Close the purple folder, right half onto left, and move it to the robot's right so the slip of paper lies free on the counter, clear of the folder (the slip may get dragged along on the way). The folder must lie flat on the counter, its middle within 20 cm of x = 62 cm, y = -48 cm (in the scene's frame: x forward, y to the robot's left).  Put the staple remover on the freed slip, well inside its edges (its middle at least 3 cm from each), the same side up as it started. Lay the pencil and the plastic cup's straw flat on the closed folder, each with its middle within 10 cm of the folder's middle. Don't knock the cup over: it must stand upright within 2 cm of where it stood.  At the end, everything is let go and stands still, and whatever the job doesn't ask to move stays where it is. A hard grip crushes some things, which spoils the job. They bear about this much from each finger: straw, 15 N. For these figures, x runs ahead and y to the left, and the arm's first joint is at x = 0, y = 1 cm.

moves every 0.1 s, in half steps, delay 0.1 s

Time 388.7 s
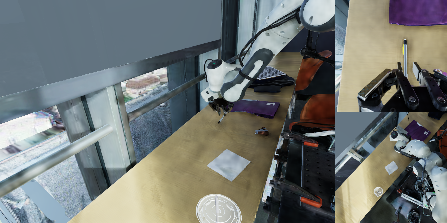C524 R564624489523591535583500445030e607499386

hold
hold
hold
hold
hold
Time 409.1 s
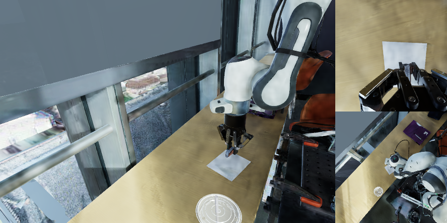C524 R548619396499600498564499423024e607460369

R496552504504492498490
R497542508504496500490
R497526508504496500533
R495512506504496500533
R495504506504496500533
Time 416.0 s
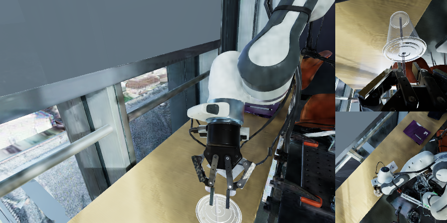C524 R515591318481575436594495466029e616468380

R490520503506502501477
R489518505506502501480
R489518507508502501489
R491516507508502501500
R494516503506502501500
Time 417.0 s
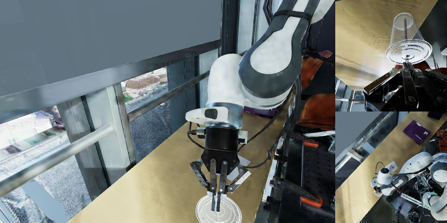C524 R513593318479576439594497465006e613469380

R504504502
hold
hold
hold
hold
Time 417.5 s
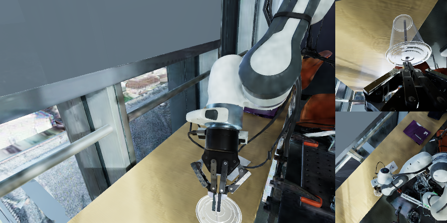C524 R514594318479576439593497465006e613469380

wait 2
R498496498
R498496498
R496470496
R494442495
R493416493
R496398496
R506390499
R516390500503498494500
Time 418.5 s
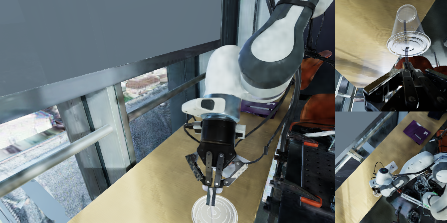C524 R510585317477575438593499464006e616467379

R520394498503498494500
R524396496503498492500
R524400496503498492500
R522400496503498494500
R524428498505498494500
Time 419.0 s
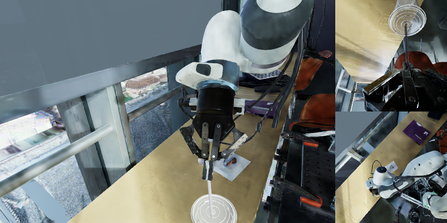C524 R508567316478575437594498465006e622458376

R526456500505500494500
R526480500503500494500
R524490500503500494500
R522490500
R520490500
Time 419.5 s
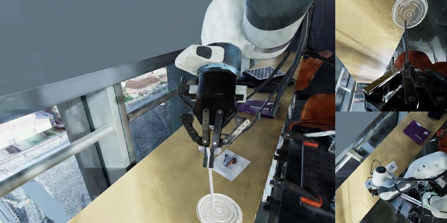C524 R509561315478576438594498465006e625454374

R518490502
R512492503
R508496503
hold
hold
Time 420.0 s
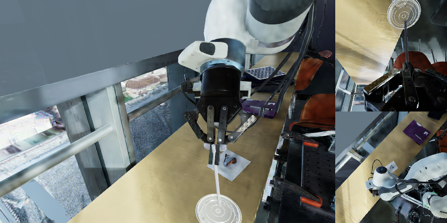C524 R512560316480577439593496464006e626451372

hold
R496498500
R496498500
R496498498
R496500498
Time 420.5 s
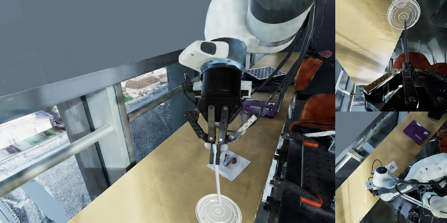C524 R512560316480577440594497465006e626450371

R496500498
R496500498
R496500498
R496500498
R496500498
R496498498
R496498500
R496498500
R496498502
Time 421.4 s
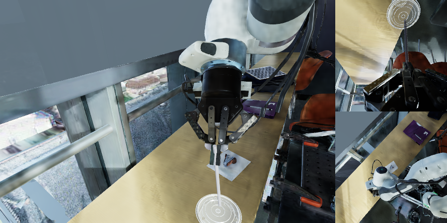C524 R512560315480577439594497465006e626451372

R496498502
hold
hold
hold
hold
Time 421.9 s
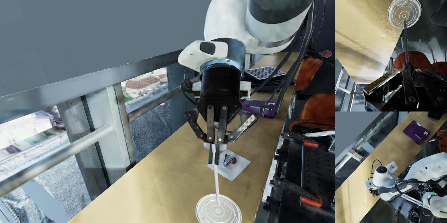C524 R511560316479576439593497465006e627451372

hold
R515506556513502493500
R529510613525504486500
R545514665536506481500
R556516696546506476500
R561514705551506475500
R561514703553508473500
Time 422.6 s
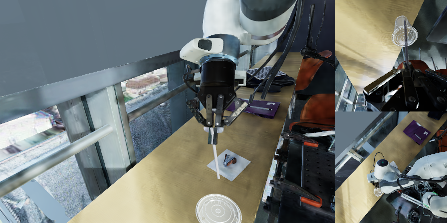C524 R516561337483584448592495462006e630447369

R564512699555508471500
R564512695555510471500
R564514691553510471500
R565514687553510473500
R567518685551510473500
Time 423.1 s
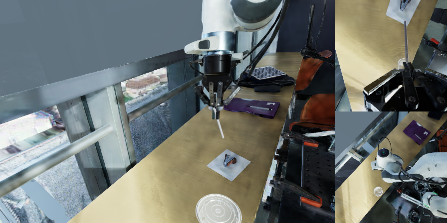C524 R526566373495597475590494457006e629442362

R569522681549510472500
R572526678544510476500
R572530676538510479500
R572538672532510483500
R573546668530510485500
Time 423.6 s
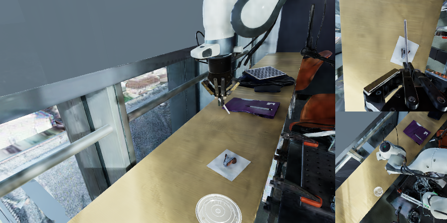C524 R540571408508600503588494452006e627443362

R571558663527510487500
R569566659525508486500
R566572657525508488500
R564578657525508490500
R564580657525506490500
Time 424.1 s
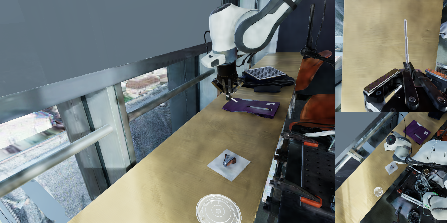C524 R557579439519596518585493448006e626450370

R566582657527506491500
R565582659527506492500
R565582659527506492500
R565582661527506492500
R565582661527506491500
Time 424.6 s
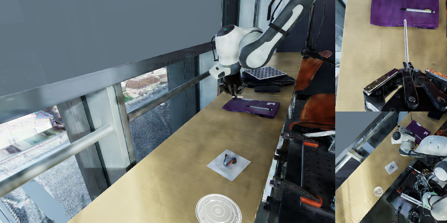C524 R574591469527591532583494445006e624462380

R563584663529504491500
R563586665529504491500
R558592652527504492500
R553598642527504492500
R538594610520502496500
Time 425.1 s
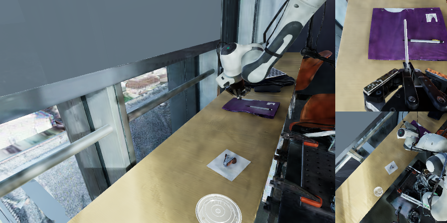C524 R590604496535583543581496441006e622480389

R524590585514500499500
R512578561510498503500
R507568551508498503500
R506556539506496503500
R505548531504496502500
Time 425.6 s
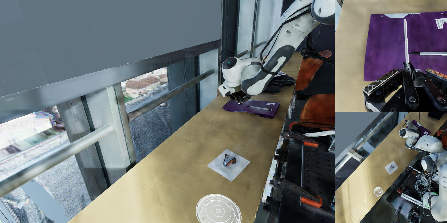C524 R597617509538580547580498440006e621498393

R502536522504496502513
R498526516502496504513
R497518510502498504511
R497514506
R498516504
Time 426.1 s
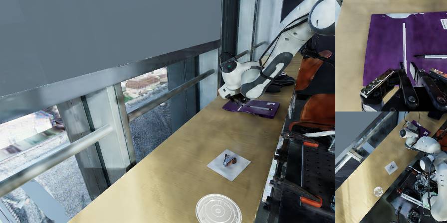C524 R597620512538579548580498440020e622504394

R500516502
R500516500
R500512500
R500506500
hold
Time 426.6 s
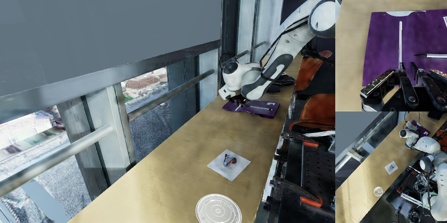C524 R597622512536580549580500441020e622506394

hold
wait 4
R493466489
R486436481
R476402462500500498540
R469380441498500498540
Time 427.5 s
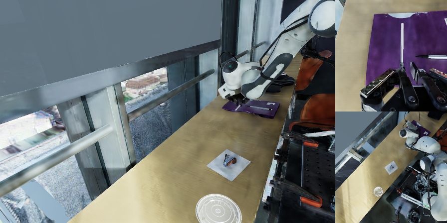C524 R596619513535579550581501441021e622503393

R467368421498502498540
R471366407496504498540
R488402416496506496540
R505438428494508495540
R517472443494508497532
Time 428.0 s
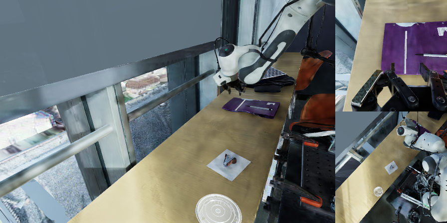C524 R587599507534579552583502444061e619486390

R520492456494508497523
R520496464496506498515
R517494469498506498506
R512492477
R510490483
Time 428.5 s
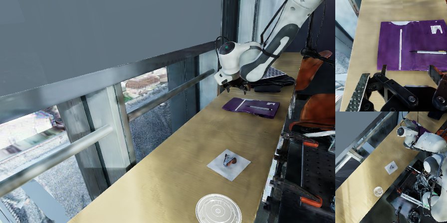C524 R588597503535579550581500442088e619480388

R505494490
R500498496
hold
R496504504
R496504504
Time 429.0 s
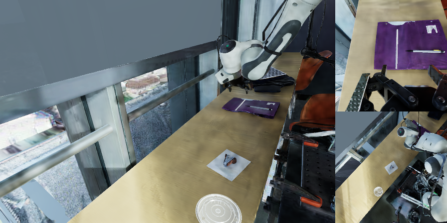C524 R590596500536579549580500441088e620478387

R495502506
R497502506
R497502506
R497502506
R497502506
R498504504
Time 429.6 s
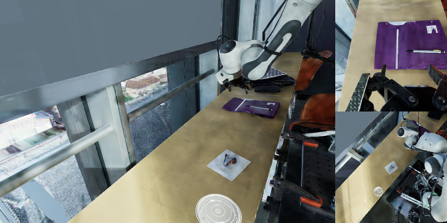C524 R589596500536579549581500441088e620478387

R498504504
R498504504
R498504504
R498504504
R497502506
R497500506
R498500504
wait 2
